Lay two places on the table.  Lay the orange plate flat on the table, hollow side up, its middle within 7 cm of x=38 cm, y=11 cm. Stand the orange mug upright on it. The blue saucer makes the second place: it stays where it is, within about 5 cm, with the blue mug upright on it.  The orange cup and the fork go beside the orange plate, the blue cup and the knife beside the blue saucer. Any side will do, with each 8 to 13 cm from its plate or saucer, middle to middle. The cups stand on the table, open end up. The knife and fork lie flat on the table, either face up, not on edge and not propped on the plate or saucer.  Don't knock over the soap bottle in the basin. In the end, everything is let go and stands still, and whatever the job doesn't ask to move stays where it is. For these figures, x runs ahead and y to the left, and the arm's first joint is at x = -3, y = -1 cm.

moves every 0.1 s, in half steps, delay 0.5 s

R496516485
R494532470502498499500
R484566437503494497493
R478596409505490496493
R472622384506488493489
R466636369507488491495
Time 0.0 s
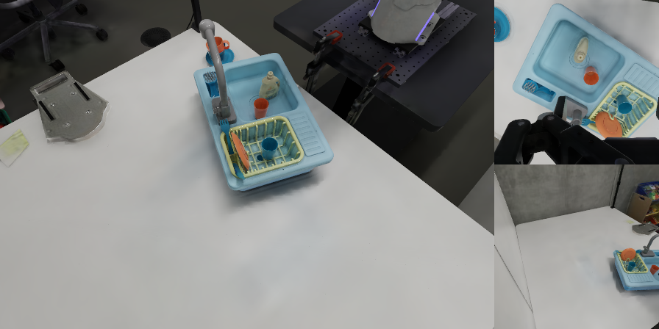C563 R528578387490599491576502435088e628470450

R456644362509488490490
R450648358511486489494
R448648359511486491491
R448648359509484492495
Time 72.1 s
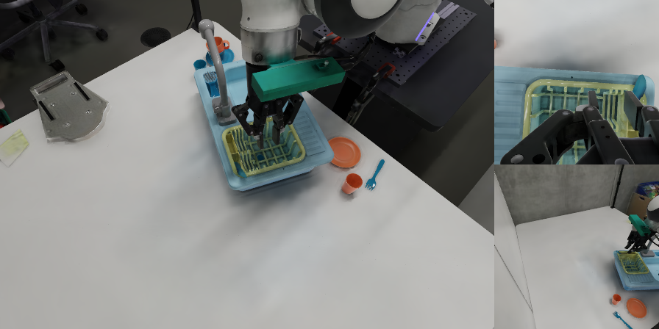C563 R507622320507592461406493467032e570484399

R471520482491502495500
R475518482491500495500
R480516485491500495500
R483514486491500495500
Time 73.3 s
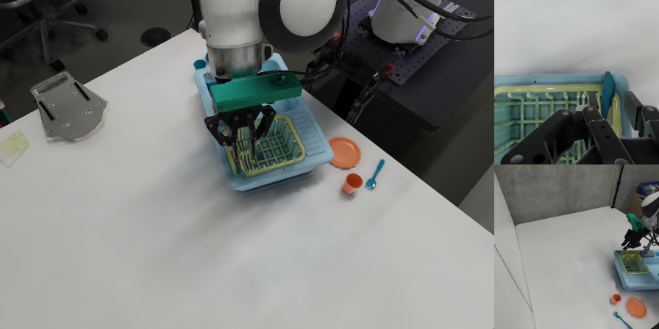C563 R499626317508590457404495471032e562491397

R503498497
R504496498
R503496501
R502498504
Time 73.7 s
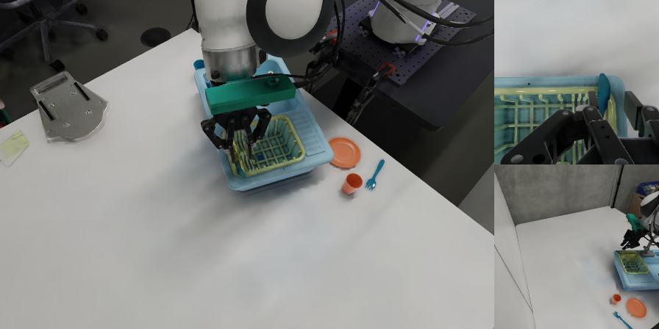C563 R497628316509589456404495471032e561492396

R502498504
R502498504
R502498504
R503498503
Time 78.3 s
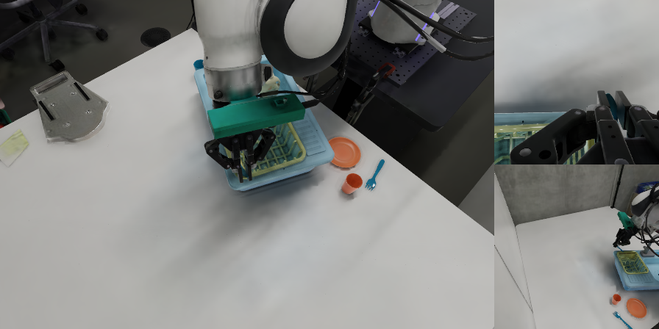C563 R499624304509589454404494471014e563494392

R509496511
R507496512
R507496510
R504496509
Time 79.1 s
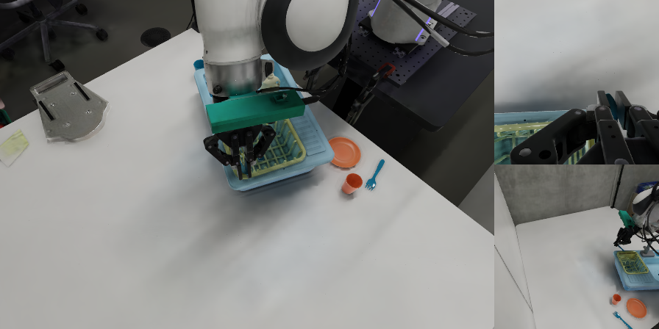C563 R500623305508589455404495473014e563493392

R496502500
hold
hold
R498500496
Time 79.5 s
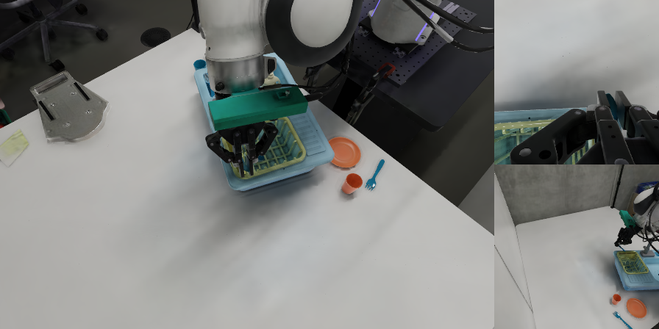C563 R500623306508589455404495473014e564492393

R500500496
R500500496
R500500496
R498498496e498500501
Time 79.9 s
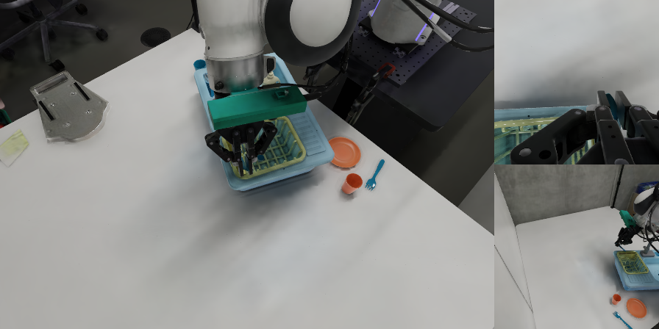C563 R500623306508589455404495473014e564492393

R494486501497502499490e498496510
R488468507495504498490e498486525
R480446515490506498490e500476541
R474422526488506497490e505464557
R473402538488508497490e513454571
R476384551488506497490e523444584
R482372564488506497490e537438591
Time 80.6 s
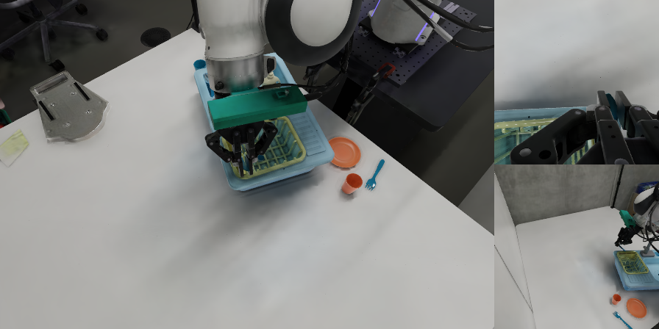C563 R499622306508589455404495473014e564491395

R486364578488506498490e551434593
R491364591491506499490e566432589
R496368602496506502490e580434581
R502380612502506504490e595436568
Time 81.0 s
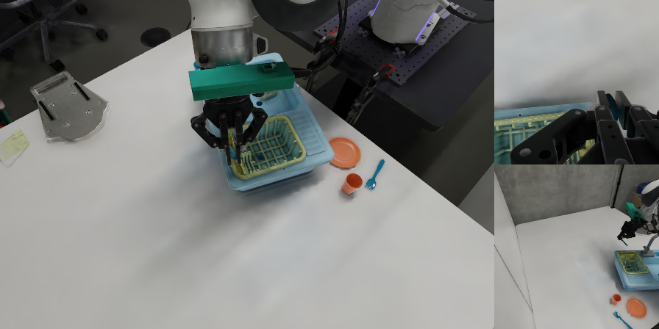C563 R491607310504585447402492480014e564486404

R510396620507506506490e605442553
R516416628513506505490e615448534
R523440634519508505490e618456510
R528466640528510503490e619464488
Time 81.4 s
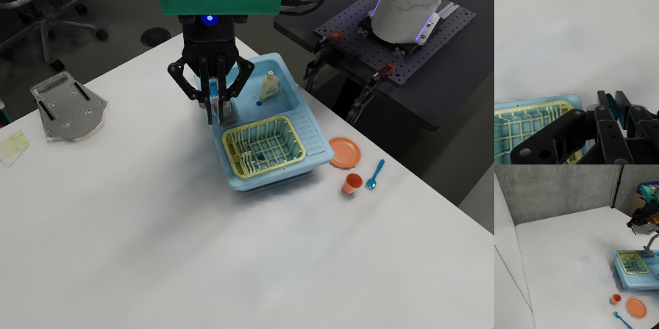C563 R486589320500582442402489484014e570479415

R533490643531512502490e614472471
R538510645536512498490e606482452
R540532655539514494490e596492435
R542558669545516489490e583500414
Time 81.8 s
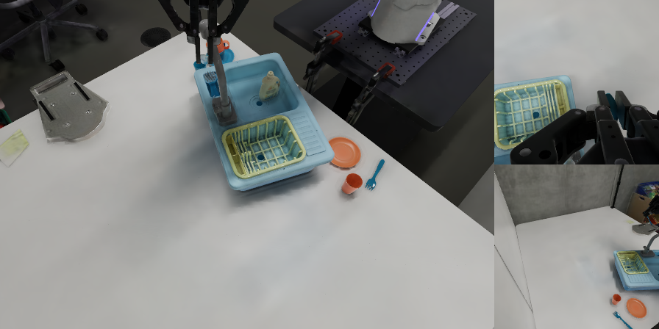C563 R483575337494583445402485488014e582472422

R546580678548520486490e568510399
R550588672549520483490e552518393
R551584654544518481490e536524395
R549574635540518481490e523528401
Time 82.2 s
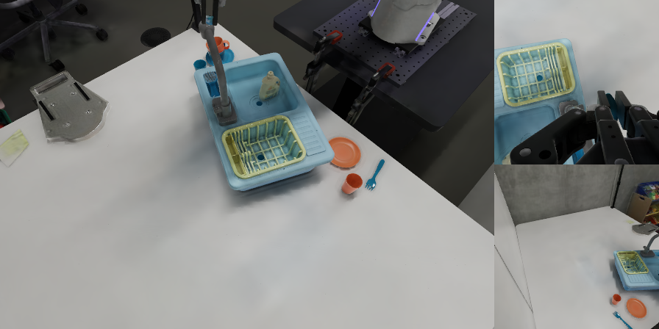C563 R486575358489590459401485492014e595468419

R546564617536516482490e512528410
R539552596530514483490e504528422
R532538574522510486490e501524436
R520522546515506489490e499520452
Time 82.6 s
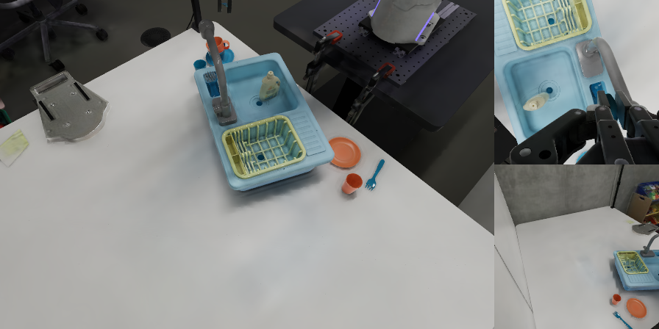C563 R491587380493597478400492498014e600469410

R511506521508502494490e502514469
R503496503505500496490
R501492493
R501490491
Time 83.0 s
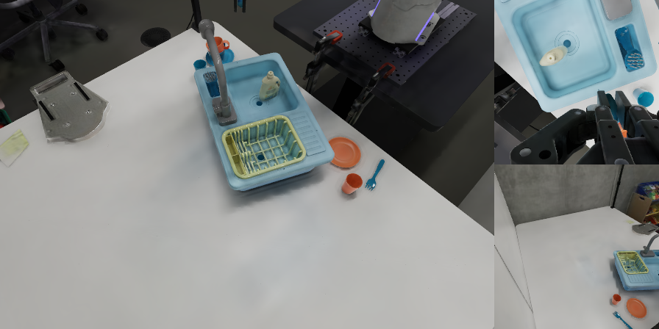C563 R498598397500600493400500506014e601472401

R501490491
R501490491
R496490491
R494490492
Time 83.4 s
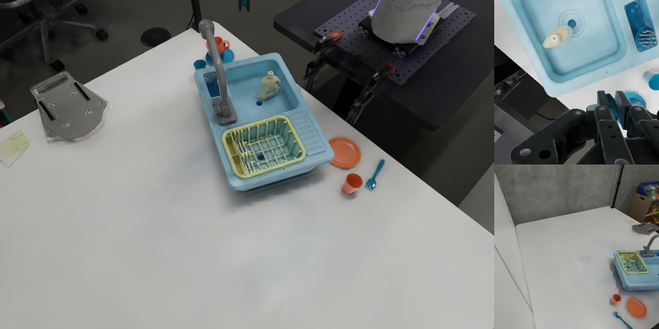C563 R499600401501600498400501508014e601473397

R495492493
R497496497
hold
hold
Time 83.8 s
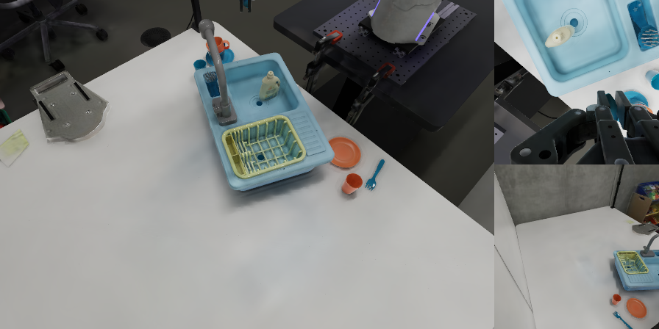C563 R500599401502600498400503507014e601474397

hold
hold
hold
R493518509500502500490
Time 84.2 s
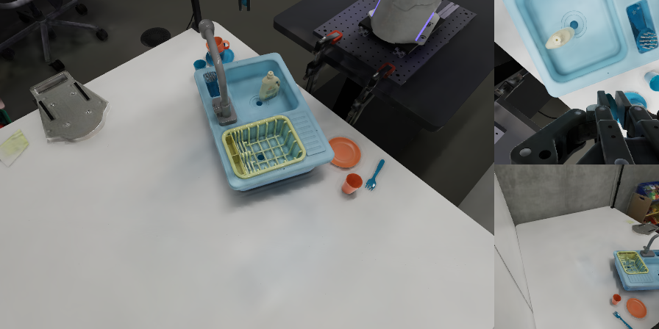C563 R499598400503600498400503507014e601474396

R485534522502502499490
R468562542506506499490
R454580559508506503490
R438588572512508503490
R426588582513508505490
R411580586518510506490
R400576586520508507490
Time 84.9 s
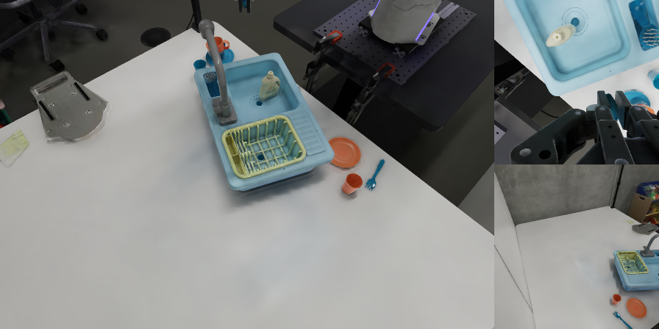C563 R498604404505600499401505510014e595476395

R391576580522508506490
R383580572522506506490e397638418
R378586561522506506490e401654421
R377592553521504504490
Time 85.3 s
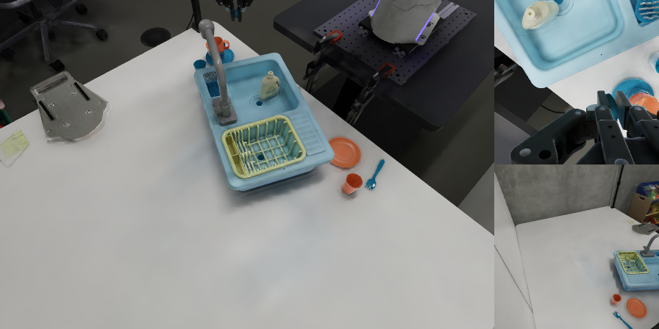C563 R490617416507600503402506516014e581483391

R376596545520502502490
R374598541518504501490e421714438
R373596539519504503490e438744442
R372596542521500504490
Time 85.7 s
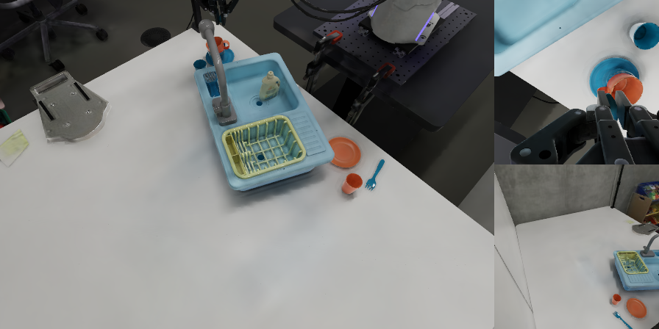C563 R479626426506599509403504523014e568496385

R386594538521496504490
R400592530521494504490
R422576527519492503490
R438560522519490503490
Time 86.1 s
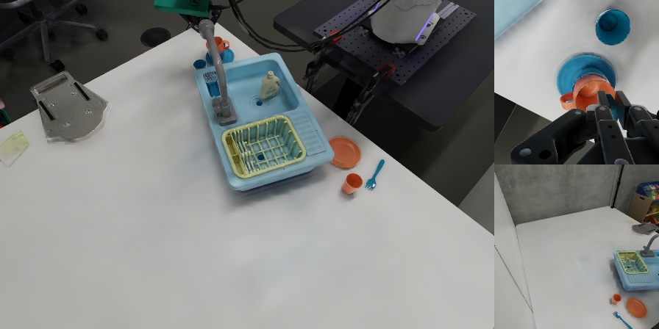C563 R464643432509599514405504530014e555525377

R452536516515492504490
R461520510513494505490
R473516518515496509490
R477504523515500509490
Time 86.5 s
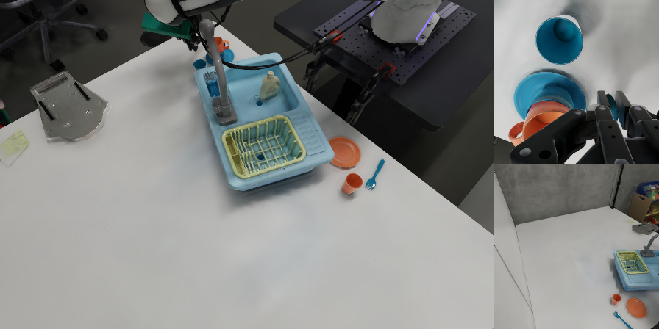C563 R455660435510598517405504531014e552552374

R475494522511500511490
R470486517509502511490
R472486516509502511490
R472486516509502511490
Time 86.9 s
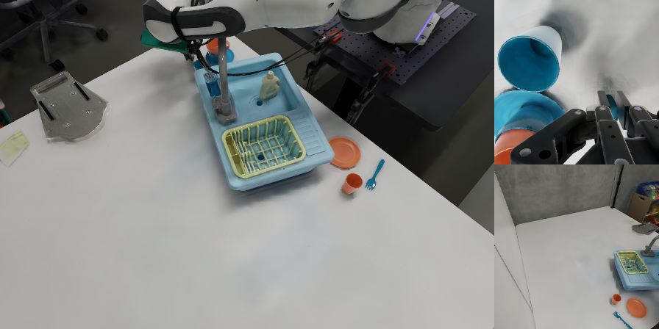C563 R453665434510598519404504528014e552564376

R472486516509500511490
R475486517508500509490
R484490513507500506490
R494498511505500502490
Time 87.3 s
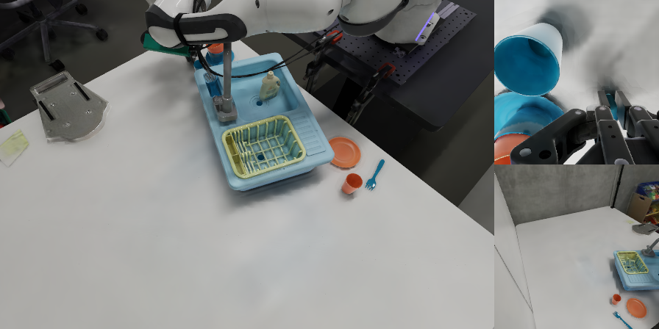C563 R453666435510597520404504528014e552566376

R502506510
R509510511
R512512512
R513512514
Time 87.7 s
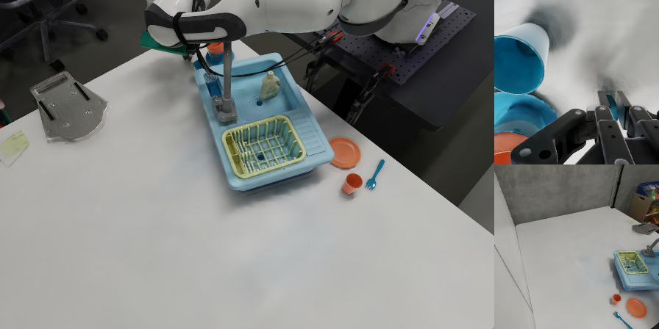C563 R449664435506597522404499529014e552566376

R511512515
R511512515
R511512515
R511510515
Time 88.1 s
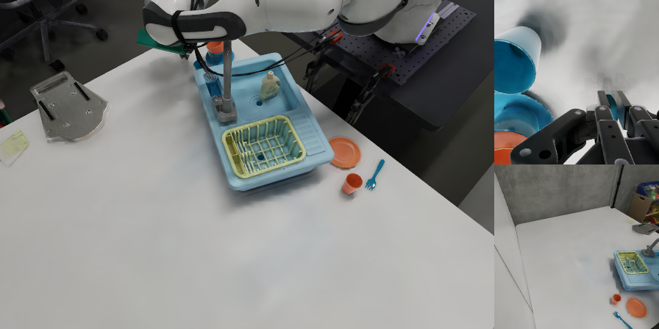C563 R448663435505597523404498528014e552566376

R510510513
R510510513
R509508511
R509508511
R508508509
R507508510
R507508510
R506508508
R506508508
R505508507
R505508507
R505504507
R503502507
R503496507
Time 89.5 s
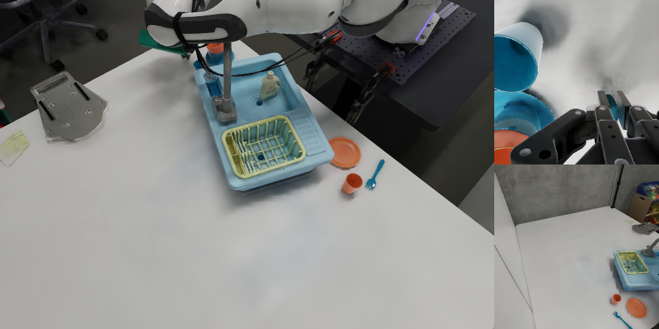C563 R449663436505597524404498529014e553566376

R505492507
R505486507
R504480505e498476494
R503476503e496470495
R502472499
R496464486
R491458478e494446492
R488452472496496502490e493440490
R483448466494496502490
R476440454489496505490
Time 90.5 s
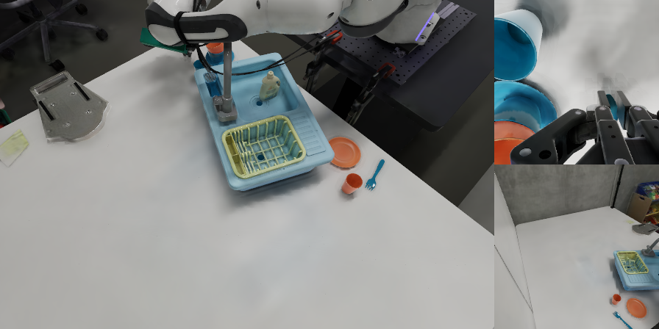C563 R451663439506596526405498530014e553567376

R465430439485496506490
R459422430483496507490
R457416425482496510490
R455410421482496510490e489396485
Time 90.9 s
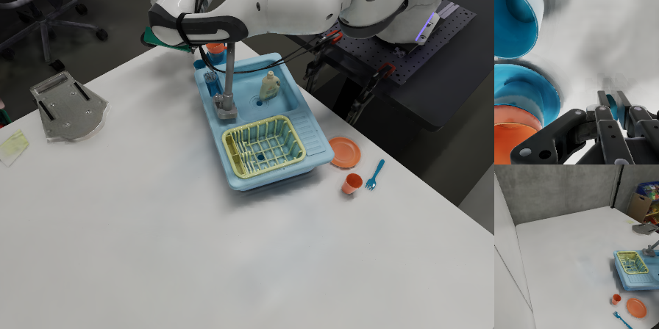C563 R454663444509595530405500530014e553567376

R453404420481496511490e489390485
R449400411479496511490
R441394399473496514490
R437388390471496514490
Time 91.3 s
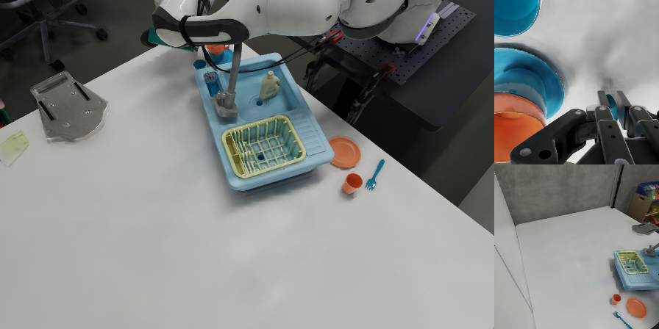C563 R455664447510594532405500530014e553568376

R437380388469496513490
R437372388469496513490e486352487
R439364387469498513490e486348487
R439362387467498514490
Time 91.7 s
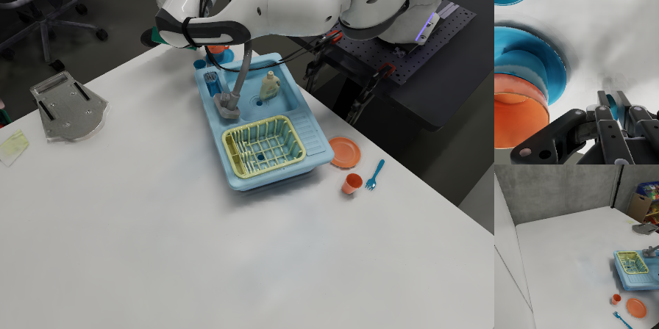C563 R457663451512592537404500530014e553567375

R440362386467498514490
R442366390467498514490
R445370393469498513490
R448378394468498512490
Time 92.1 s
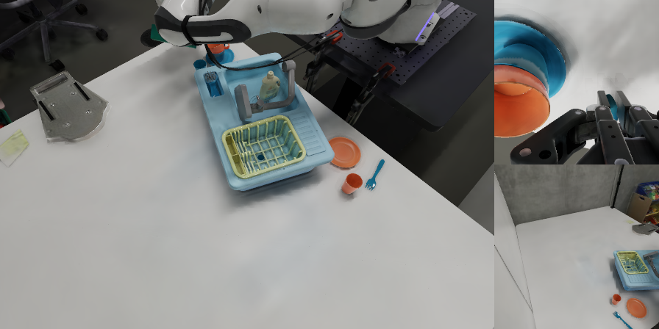C563 R457659451512592538404500529014e553565375

R451386397468498512490
R452392399468498512490
R452394399467498510490
R452396399467496510490
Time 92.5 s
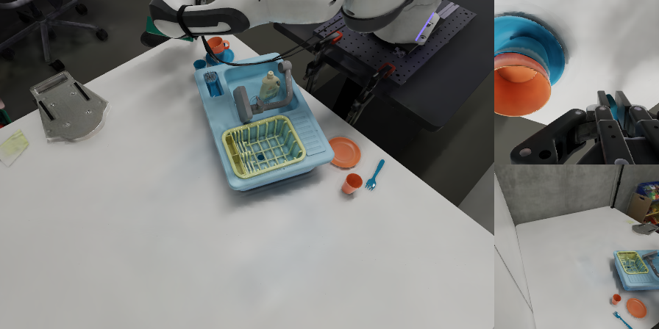C563 R456653449511592537404499529014e553561374

R452398399467496510490
R454400398467496510490
R454400398467498510490
R454402398467498510490
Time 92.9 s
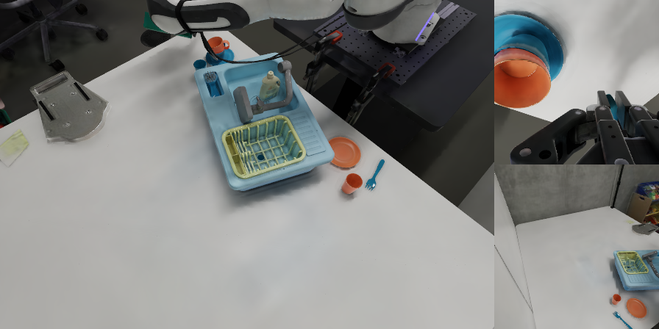C563 R455651449510592537404499529014e553560373

R454404398467498510490
R453410400468500512490
R452418408469500513490
R454426418473500514490
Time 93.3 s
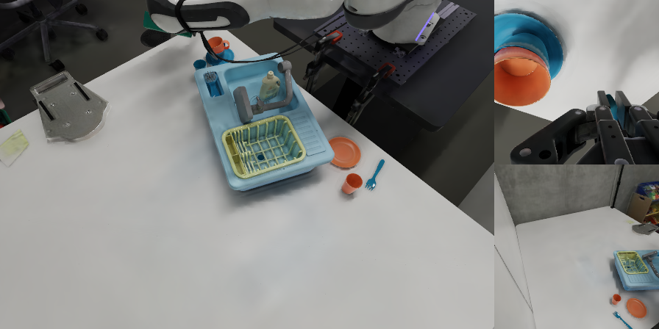C563 R455650449510592538404499529014e553559373

R457436429477500512490
R461448440481500511490
R468458451484500509490
R475468463488500507490
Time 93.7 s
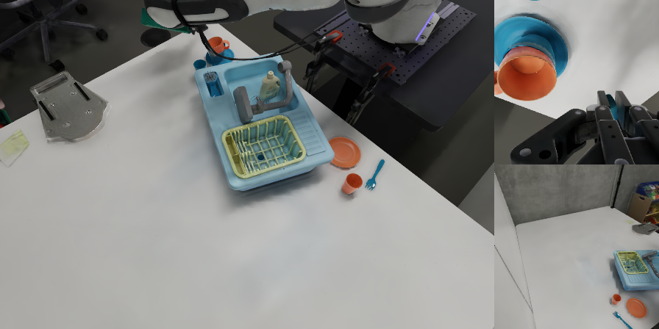C563 R455646445511593534404501528014e553554373

R483480475492500506490
R489490485
R495500493
R498506501
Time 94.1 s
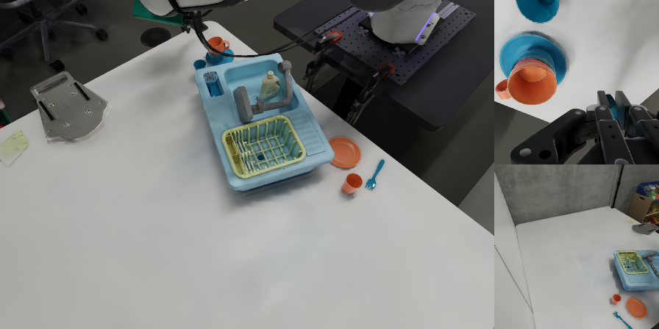C563 R452641439508596528404500528014e553549372

R499508503
R497506503
R495502504
R495500504
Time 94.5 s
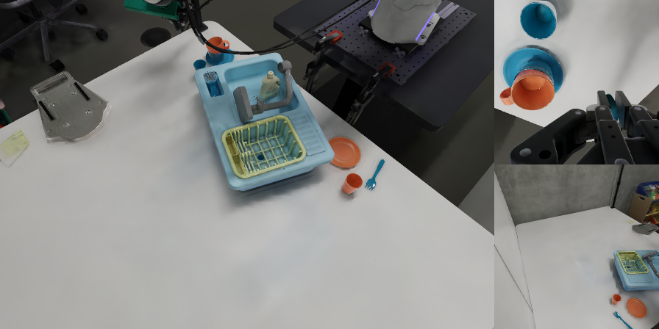C563 R449637436506597524404499528014e553545373

R495500504
R495500504
R495500504
R495500504
